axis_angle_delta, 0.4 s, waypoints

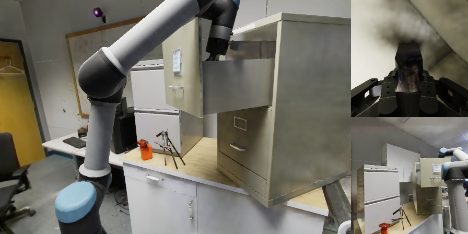R 418 -277 548, -4 25 -97, -99 -15 0, 34. Camera -245 -558 594, 81 54 -23, 54 -84 -5

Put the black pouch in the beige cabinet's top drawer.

position: -0.1 0.2 -0.4; rotation: -0.66 -0.56 -0.50 0.3; gripper: 0.0
